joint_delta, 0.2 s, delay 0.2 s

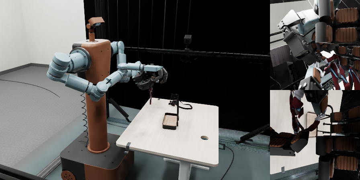R joints 148 -120 18 58 -39 -75 -110, 517 -4 302, 8 1 -100, -94 34 -7, 24, tips -71 -79 102, -74 -111 111, -52 -123 110, -14 -82 62, 5 -92 53. L joints -100 -110 -78 103 -45 -74 -6, 461 -8 304, 93 17 33, 15 -99 7, 56, tips -70 72 108, -84 143 115, -58 149 113, -12 82 61, 8 92 53. Camera 851 -1410 766, -32 88 -34, 94 34 0

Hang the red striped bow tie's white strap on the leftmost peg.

R518502523537517479452518t498504504i496491504m496491503r500500500l500500500 L488517513499490512484488t503500499i500500500m500500500r500500500l500500500
